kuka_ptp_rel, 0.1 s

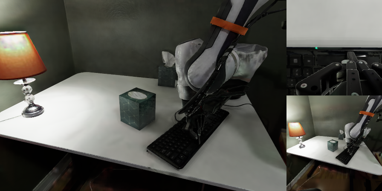R joints 5 19 -9 -145 9 152 0, 388 -32 31, -22 5 -98, 23 97 0, 0. Camera 317 500 451, 43 -79 -43, -88 -47 0

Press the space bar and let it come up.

PTP_REL {A1 0.31, A2 -3.14, A3 -0.63, A4 -0.50, A5 -1.39, A6 -2.56, A7 1.02}
GRIP(40.0)
